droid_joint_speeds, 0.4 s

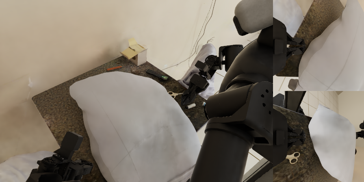R joints 0 -43 30 -144 0 52 56, 253 -10 44, 2 73 -68, 100 -4 -1, 0. L joints -133 117 -137 -88 18 -5 -78, 291 519 46, 21 -53 -82, -93 -37 0, 0. Camera -51 574 746, 54 -46 -70, -65 -76 0

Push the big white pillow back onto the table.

[-0.27, 0.27, 0.42, 0.05, 0.18, 0.28, -0.08, 1.00, 0.12, 0.14, 0.08, -0.44, -0.07, 0.28, 0.11, 1.00]
